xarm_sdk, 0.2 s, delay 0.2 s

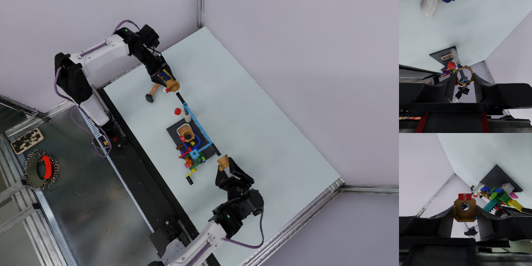R 345 -169 194, 54 64 -55, -72 2 -69, 55. L 367 280 179, 31 -47 -83, 93 -2 36, 44. Camera 217 -169 955, 15 21 -97, 81 -59 0
right.set_servo_cartesian([345.0, -169.0, 193.7, -128.4, 28.3, -60.5])
right.set_gripper_position(548)
left.set_servo_cartesian([367.4, 280.4, 178.9, 156.6, 25.4, 78.0])
left.set_gripper_position(442)

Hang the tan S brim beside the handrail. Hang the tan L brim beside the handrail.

right.set_servo_cartesian([341.9, -164.6, 197.9, -126.1, 27.9, -58.8])
right.set_gripper_position(138)
left.set_servo_cartesian([360.9, 248.1, 199.5, 155.1, 27.4, 76.4])
left.set_gripper_position(0)
